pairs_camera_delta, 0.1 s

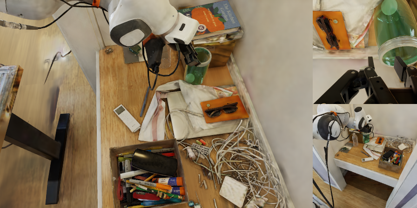R 140 -163 719, 55 31 77, -15 -88 46, 38. Camera 769, 0 -46 -89

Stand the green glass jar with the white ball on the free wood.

position x=+3 y=-1 z=+1 rotation rx=+0.4 ry=+0.3 rz=-0.8 grip=-1
